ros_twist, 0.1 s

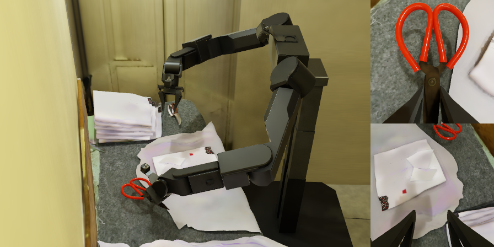R 564 55 188, 6 64 -76, 99 -10 0, 44. L 596 437 60, 39 -35 -85, -63 -77 2, 22. Base. Camera 431 1637 1251, 3 -81 -58, -100 -4 0

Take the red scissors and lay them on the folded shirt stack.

right_twist: {linear: {x: 0.035, y: 0.068, z: 0.006}, angular: {x: -0.01, y: 0.00, z: 0.11}}
right_gripper: {position: 0.046}
left_twist: {linear: {x: -0.022, y: -0.156, z: 0.147}, angular: {x: -0.03, y: -0.09, z: -0.84}}
left_gripper: {position: 0.000}
cmd_vel: {linear: {x: 0.000, y: 0.000}, angular: {z: 0.00}}
